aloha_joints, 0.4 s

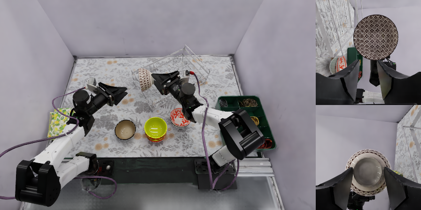R joints 32 90 41 52 -5 86, 370 -14 255, 80 60 6, 10 -3 -99, 57. L joints -10 60 30 23 30 -82, 305 134 246, 76 -64 -11, 3 -14 99, 33. Camera -127 -29 888, 48 1 -88, -1 -100 -1
[-0.173, 1.042, 0.518, 0.394, 0.531, -1.426, 0.38, 0.557, 1.564, 0.724, 0.904, -0.086, 1.499, 0.66]

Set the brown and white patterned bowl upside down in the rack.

[-0.221, 0.915, 0.526, 0.045, 0.530, -0.993, 0.39, 0.496, 1.544, 0.859, 0.667, -0.280, 1.103, 0.19]
